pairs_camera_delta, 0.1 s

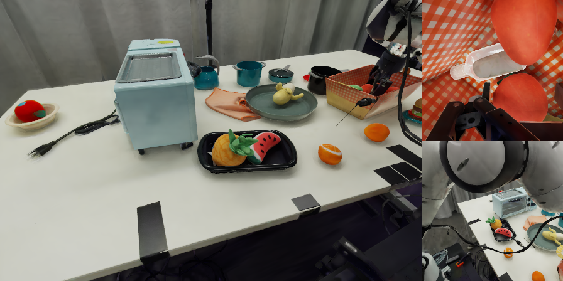R 582 -171 770, -1 63 78, -37 72 -59, 76. Camera 388, -3 -79 -62

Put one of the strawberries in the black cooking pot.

position x=+0 y=-3 z=+4 rotation rx=+0.3 ry=-0.2 rz=-0.1 grip=-1
